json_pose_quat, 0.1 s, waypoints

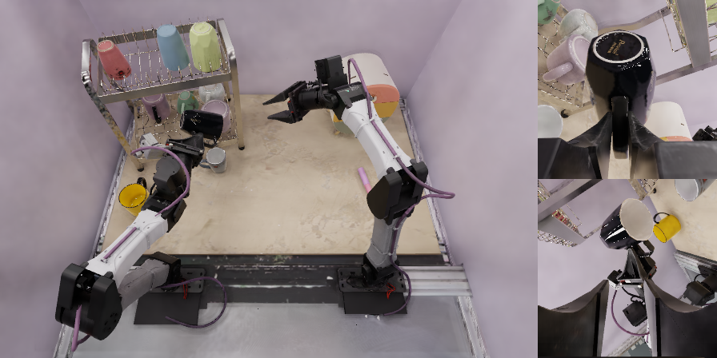R 408 3 322, 31 80 -52, -53 -31 -79, 36. L 354 218 260, 100 6 -4, 6 -50 87, 15. Camera -169 15 954, 49 -1 -87, 0 -100 1
{"right": {"position": [0.408, 0.003, 0.322], "rotation": [0.492, -0.808, 0.323, 0.004], "gripper": 0.036}, "left": {"position": [0.354, 0.218, 0.260], "rotation": [0.329, 0.615, 0.379, 0.609], "gripper": 0.015}}

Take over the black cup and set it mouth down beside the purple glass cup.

{"right": {"position": [0.378, 0.043, 0.262], "rotation": [0.394, -0.876, 0.238, -0.143]}, "left": {"position": [0.364, 0.268, 0.250], "rotation": [0.216, 0.664, 0.236, 0.676], "gripper": 0.000}}
